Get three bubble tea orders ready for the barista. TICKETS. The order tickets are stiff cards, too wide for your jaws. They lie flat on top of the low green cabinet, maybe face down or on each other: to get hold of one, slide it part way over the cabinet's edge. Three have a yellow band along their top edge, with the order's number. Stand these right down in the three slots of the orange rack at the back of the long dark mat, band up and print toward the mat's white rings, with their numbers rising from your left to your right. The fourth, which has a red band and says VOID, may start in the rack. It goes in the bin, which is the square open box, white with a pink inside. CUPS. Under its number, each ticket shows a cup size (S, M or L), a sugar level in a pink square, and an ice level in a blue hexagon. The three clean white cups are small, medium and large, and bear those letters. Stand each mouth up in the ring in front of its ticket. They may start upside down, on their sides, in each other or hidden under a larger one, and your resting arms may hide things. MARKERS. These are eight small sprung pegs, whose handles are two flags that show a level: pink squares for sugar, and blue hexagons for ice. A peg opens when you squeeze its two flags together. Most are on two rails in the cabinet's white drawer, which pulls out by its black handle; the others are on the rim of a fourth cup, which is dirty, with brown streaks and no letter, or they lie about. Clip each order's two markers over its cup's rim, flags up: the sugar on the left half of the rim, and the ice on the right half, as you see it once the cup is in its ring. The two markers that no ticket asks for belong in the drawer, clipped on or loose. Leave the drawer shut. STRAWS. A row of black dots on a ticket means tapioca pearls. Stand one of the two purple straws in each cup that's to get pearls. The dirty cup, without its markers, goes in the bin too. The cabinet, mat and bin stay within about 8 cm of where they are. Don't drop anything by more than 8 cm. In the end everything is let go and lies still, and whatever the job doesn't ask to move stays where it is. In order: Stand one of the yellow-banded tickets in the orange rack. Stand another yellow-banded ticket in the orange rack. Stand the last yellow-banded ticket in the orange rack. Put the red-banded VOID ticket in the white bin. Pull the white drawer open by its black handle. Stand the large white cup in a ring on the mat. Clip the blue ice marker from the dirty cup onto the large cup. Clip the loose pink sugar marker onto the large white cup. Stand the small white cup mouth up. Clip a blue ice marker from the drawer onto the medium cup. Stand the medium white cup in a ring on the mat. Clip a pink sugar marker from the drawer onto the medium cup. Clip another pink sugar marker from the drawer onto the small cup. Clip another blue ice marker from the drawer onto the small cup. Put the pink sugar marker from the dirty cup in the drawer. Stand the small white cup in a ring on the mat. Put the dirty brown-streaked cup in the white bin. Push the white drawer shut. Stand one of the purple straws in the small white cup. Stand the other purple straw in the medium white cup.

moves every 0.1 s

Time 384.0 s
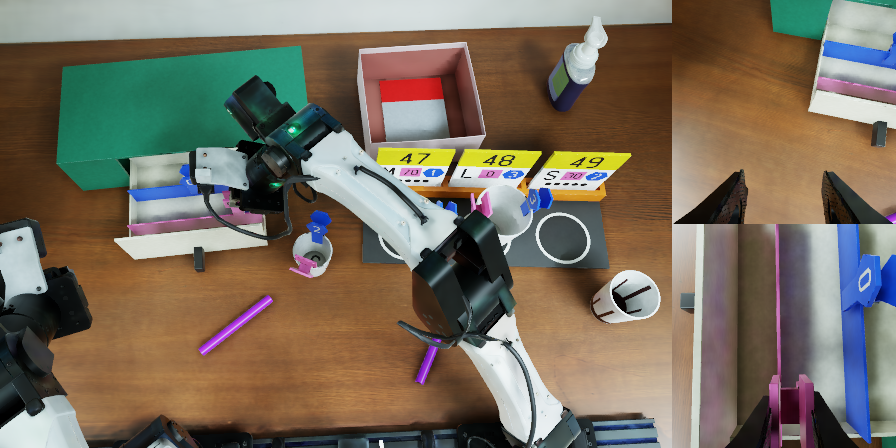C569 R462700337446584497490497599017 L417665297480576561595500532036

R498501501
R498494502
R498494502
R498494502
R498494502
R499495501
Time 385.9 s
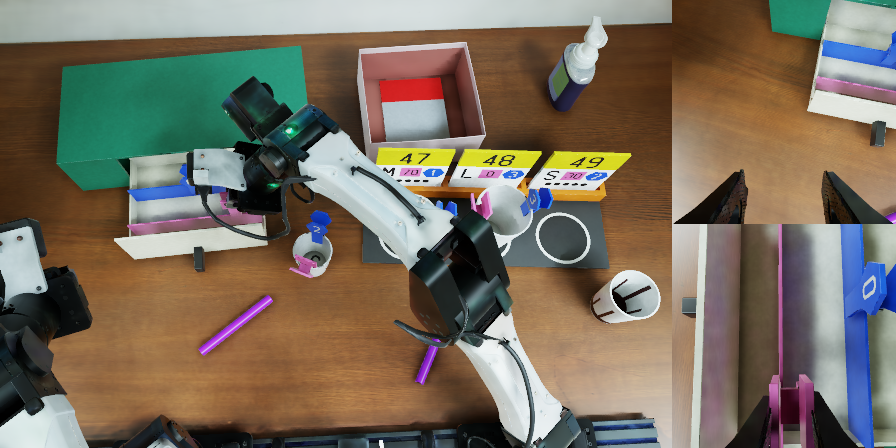C569 R461699336445584496489497599017 L417665297480576561595499532036

R503516496497500497500
R502518497498500497500
R502517497498500498500
R502519497498500498500
R502522497498500497500
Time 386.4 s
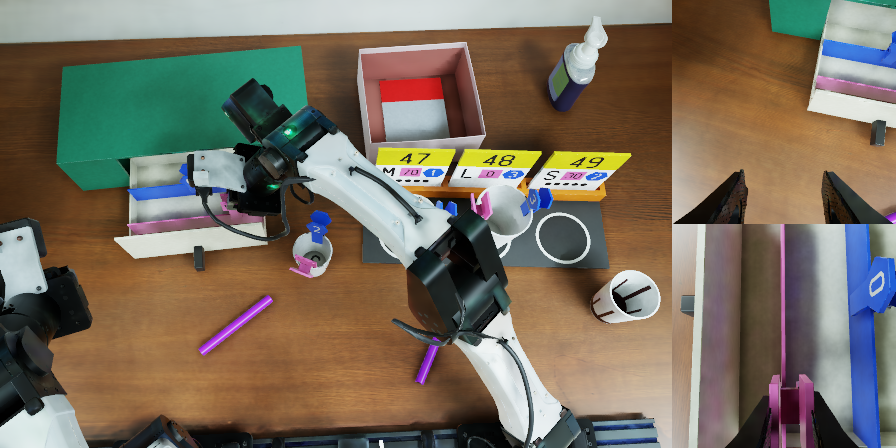C569 R461701337445584496489498599017 L417665297480576561595499532036

R503525497497500497500
R503524496497500497500
R504524496497500496500
R505521495497500496500
R504516496498500497500
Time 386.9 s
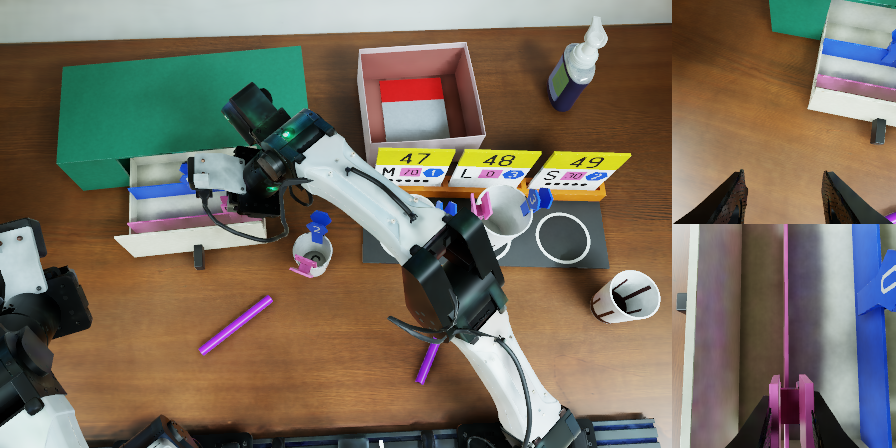C569 R460703337446584495489498599017 L417665297480576561595499532036

R504514496498500497500
R504514496498500497500
R504512496498500498500
R503509498
R501504499
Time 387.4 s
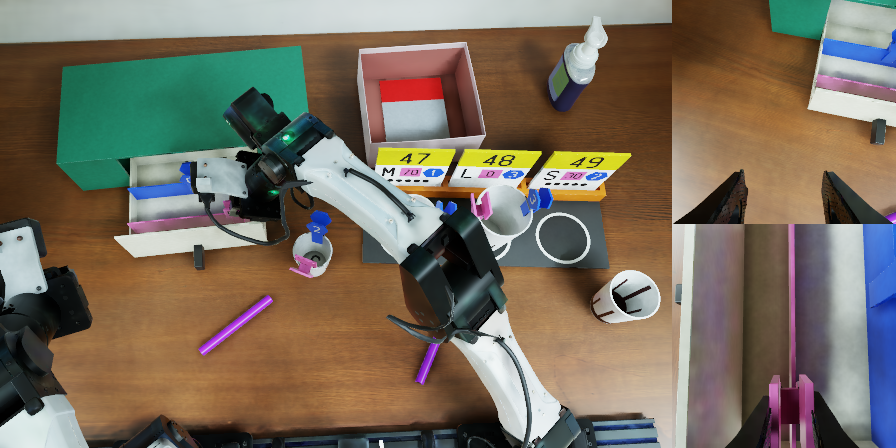C569 R461706336447584494488500599017 L417665297480576561595499532036

R502503499
R502503499
R502503499
R502503499
R502503499
R502503499
R502503499
R502503499
R502503499
R502503499500501499521
R502503499500501499521
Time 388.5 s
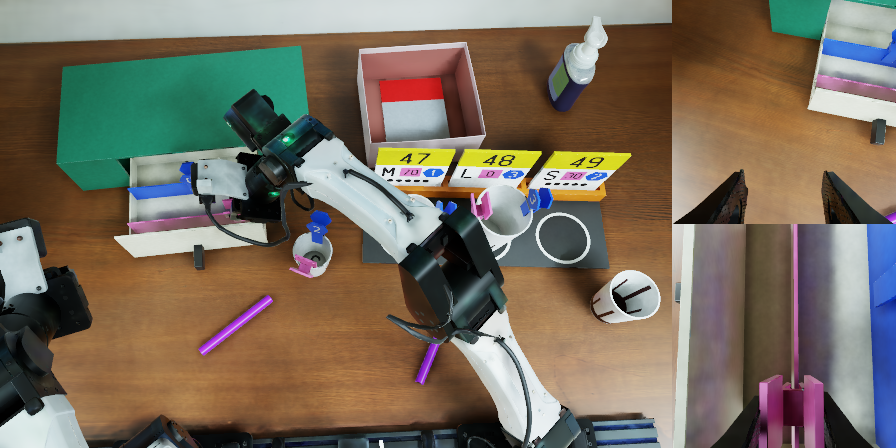C569 R461708335447585493488501599030 L417665297480576561595499532036

R502500500500501499513
R498492503
R497491503
R497491503
R499486503
R501481503502501502500
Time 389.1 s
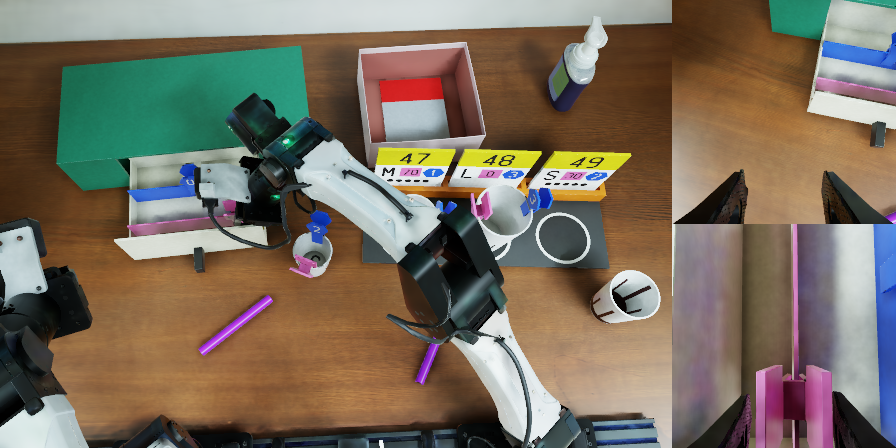C569 R462709335449586493489502599037 L417665297480576561595499532036

R503474504503501504500
R505466504504501505500
R506454503504501505500
R507442502504502505500
R504448505505502505500
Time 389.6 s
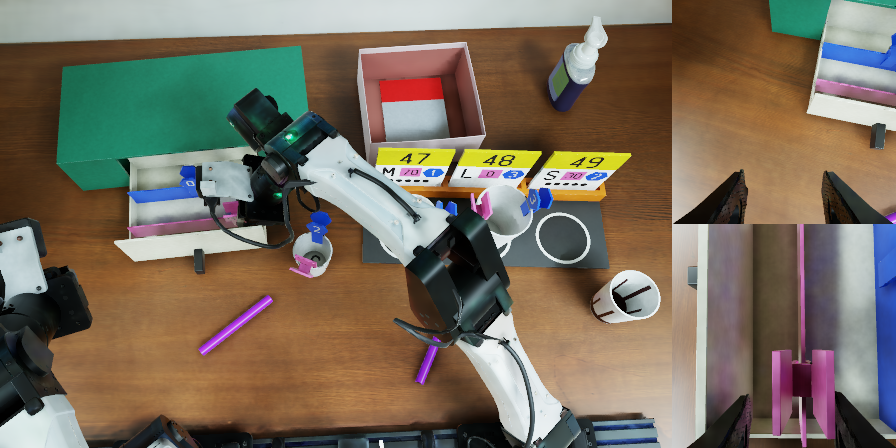C569 R464704333450586492489503599037 L417665297480576561595499532036

R500456508506501507500
R500465508505501506500
R501471507504501505500
R500471507504501505500
R500472508505501505500
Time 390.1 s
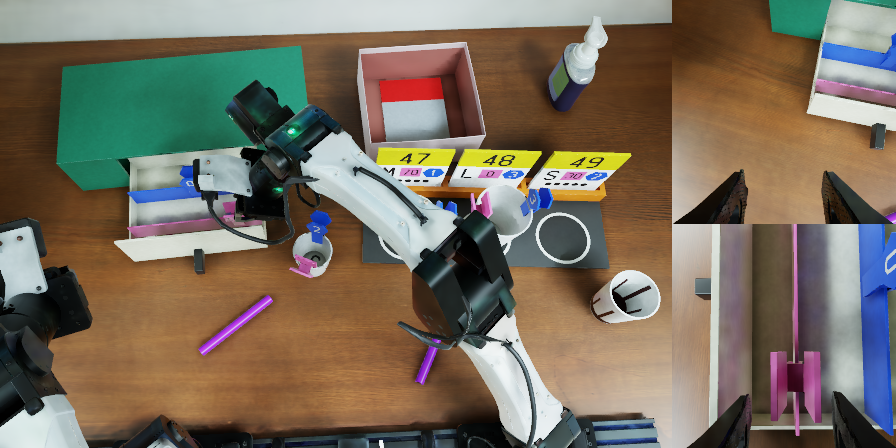C569 R464700334449586493489501599037 L417665297480576561595499532036

R500475506504501505500
R500480504503501504500
R499489502502501502500
R498498501
R499504500
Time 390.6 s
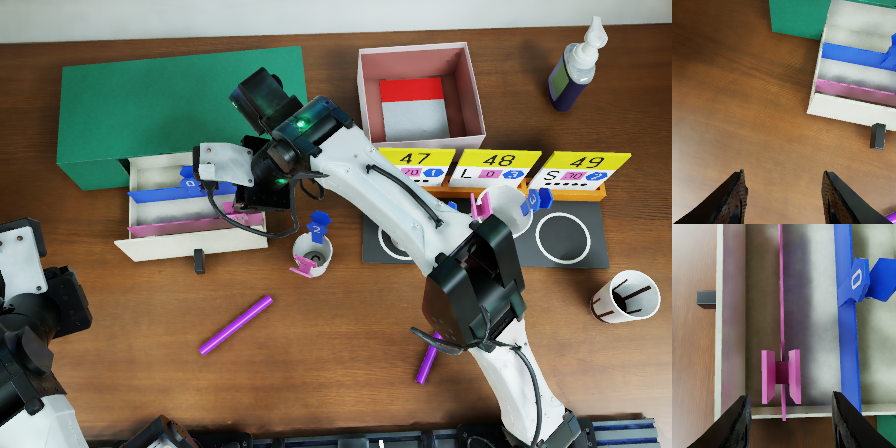C569 R464693335446584497490497599037 L417665297480576561595499532036

R499504500
R499504499
R500505499
R500505499
R500505499
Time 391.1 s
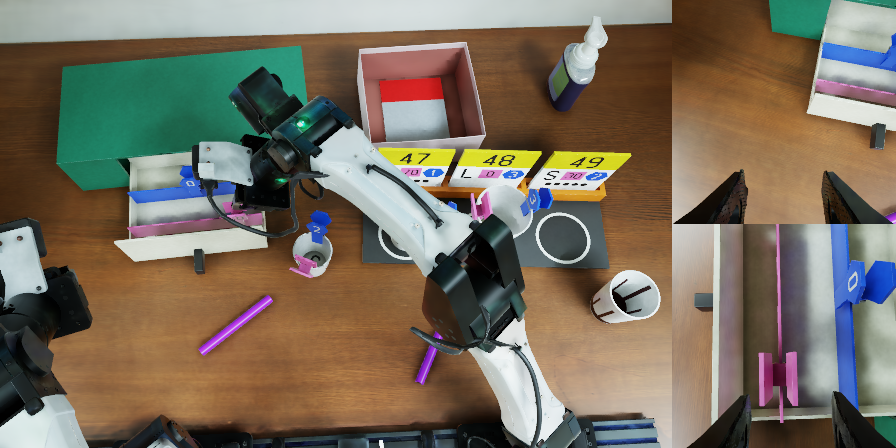C569 R464693336445584498490496599037 L417665297480576561595499532036

R500505498
R500505499
R500505498
R503502497498505499540
R506499495496510498540
R512496492494517496529
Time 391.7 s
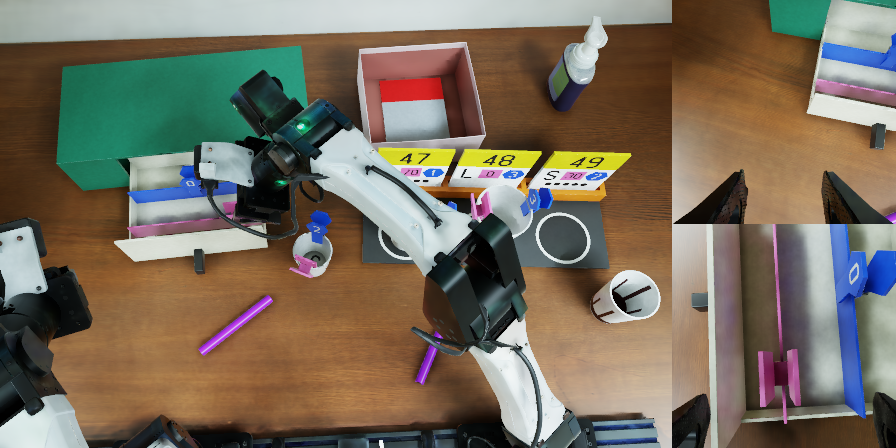C569 R465694335446584498496500600079 L417665297480576561595499532036

R514487492495523496511
R514480491495526496506
R514479490495527496500
R515484491494528495500
R518489491493529494500
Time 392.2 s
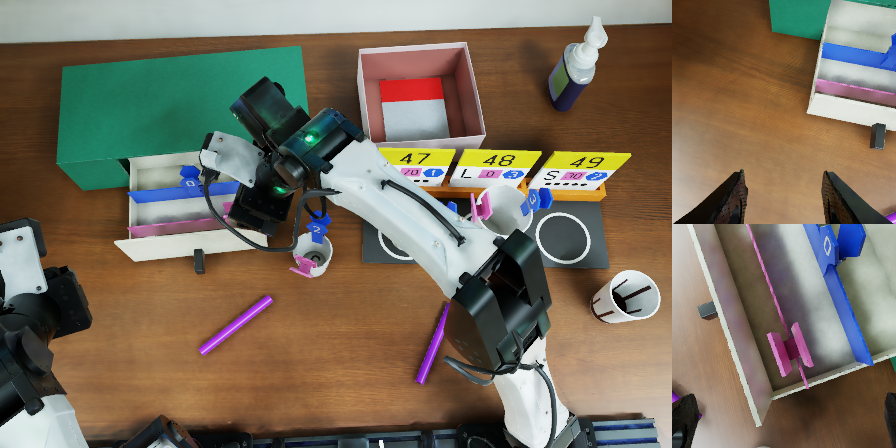C569 R469688332450586509526506596087 L417665297480576561595499532036

R519491491493529494500
R519491491493529494500
R519489491494529494500
R519489491494529494500
R518489492495529495500
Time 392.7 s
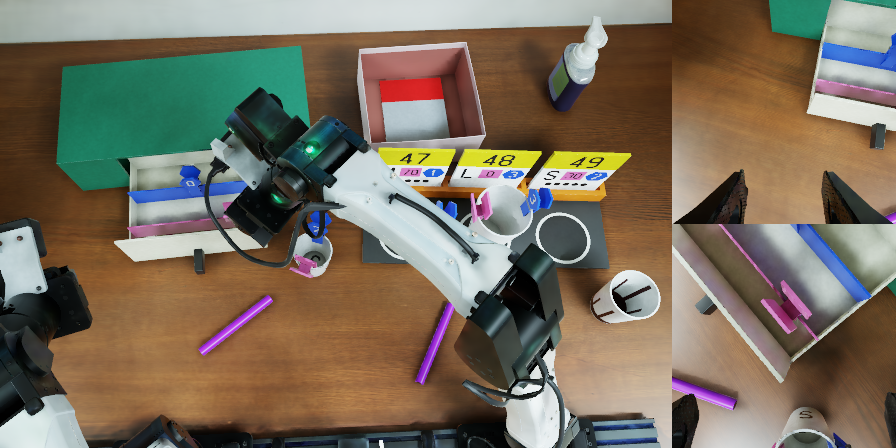C569 R475685328461591514557512581087 L417665297480576561595499532036

R517488493496529495500
R517486494496529496500
R516485495497529496500
R514482497498529497500
R513481497499529498500
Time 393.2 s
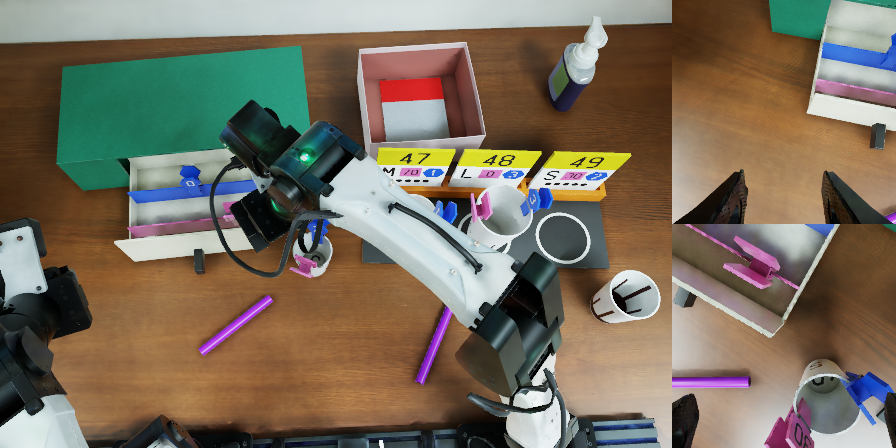C569 R481684324475595516582512556087 L417665297480576561595499532036

R513485497499529498500
R514488496499529497500
R513491497499529497500
R513494497499529497500
R513501497499529496500
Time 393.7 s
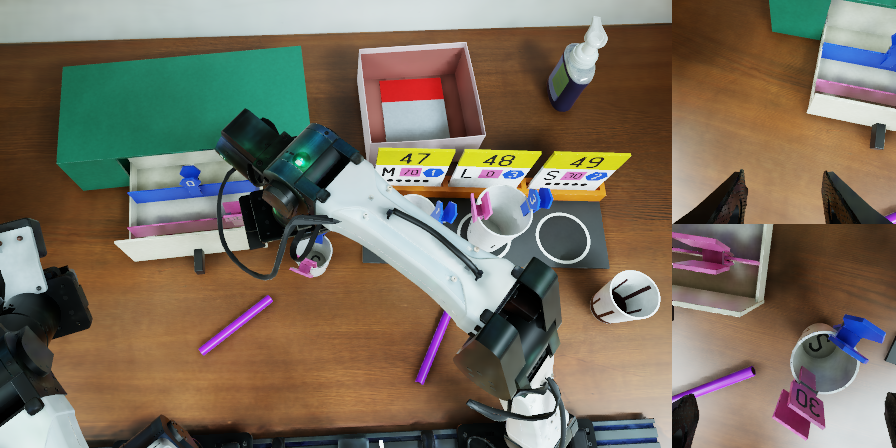C569 R486684320486598517597510523087 L417665297480576561595499532036

R514508496498529496500
R514518495498528495500
R516528493496527494500
R514524494497520494500
R510522497499514496500
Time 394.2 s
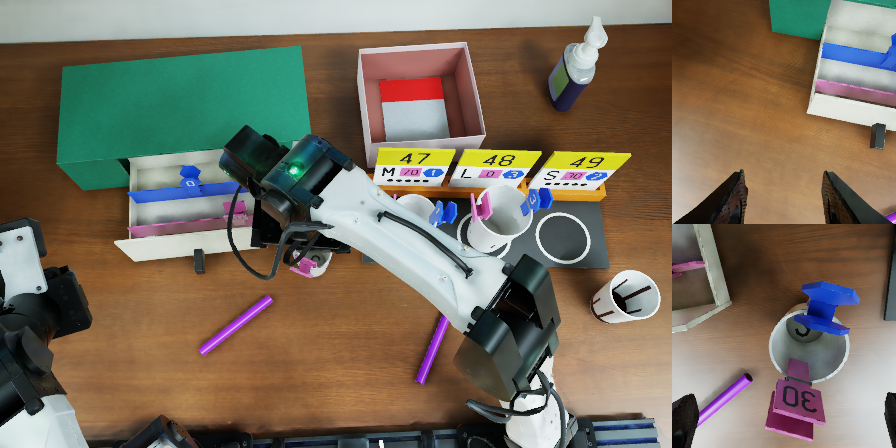C569 R490690318494599514599507492087 L417665297480576561595499532036

R508521498500510496500
R510522497500508495500
R509518498500506496500
R508516498501505496500
R508513498501504496500
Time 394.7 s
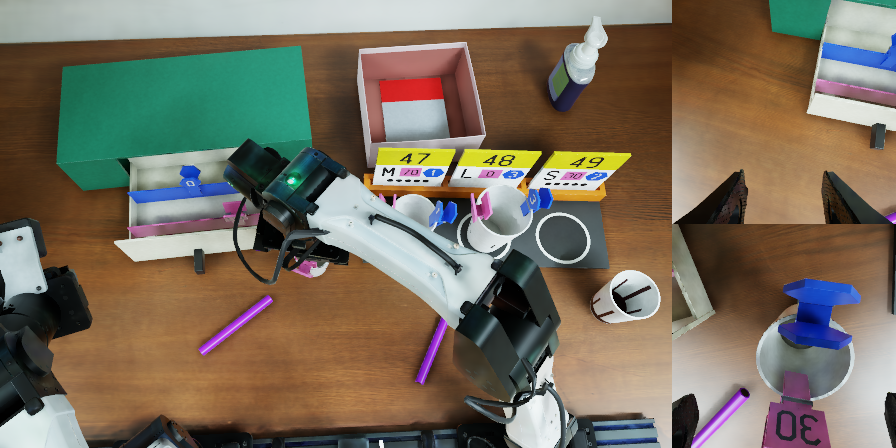C569 R491697317497599513598506483087 L417665297480576561595499532036

R508511498501504496500
R508510499501503496500
R508511499501503496500
R507510499501502496500
R507507499501501496500
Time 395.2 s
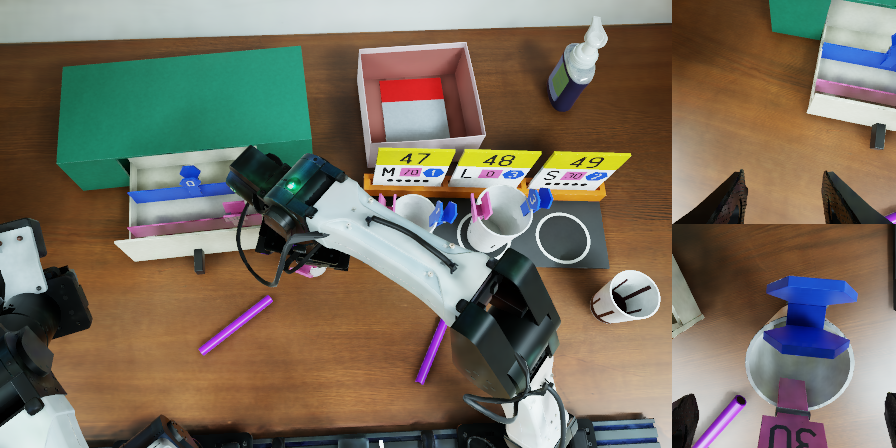C569 R491700316497599512598505479087 L417665297480576561595499532036

R507505500501501496500
R507505500501500496500
R507505500501500496500
R506505500501500496500
R505504500501500497500
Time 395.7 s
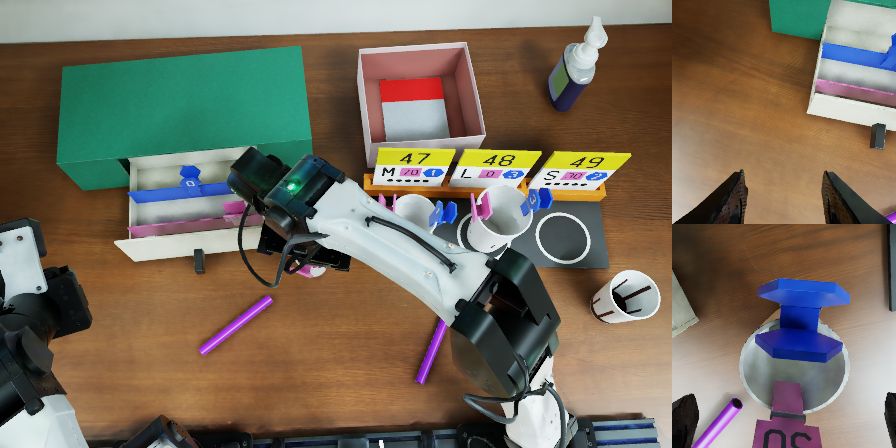C569 R492701316499599513598504478087 L417665297480576561595499532036

R504503500
R502502499
hold
hold
hold
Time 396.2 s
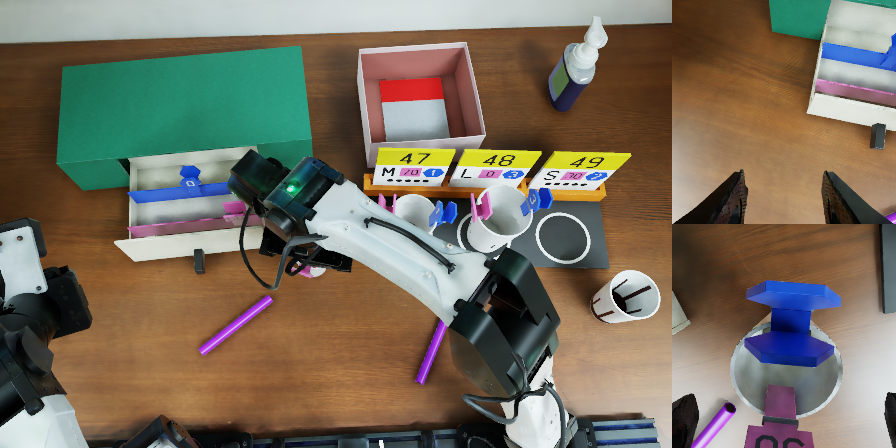C569 R493701316501599513598502478087 L417665297480576561595499532036

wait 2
R499506502
R499513503
R499518503
R501521502
R502521502
